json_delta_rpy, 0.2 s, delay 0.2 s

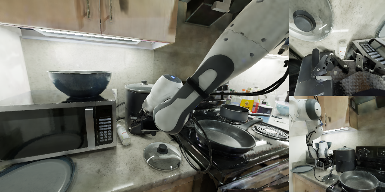R 667 247 65, 49 20 -85, 3 97 25, 69. Camera 158 442 386, 88 -41 -24, -41 -91 3

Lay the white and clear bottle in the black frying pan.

{"arm": {"position": {"x": 15.7, "y": 5.9, "z": -16.5}, "rotation": {"roll": 0.7, "pitch": 0.2, "yaw": 0.1}, "grip": 0.74}}
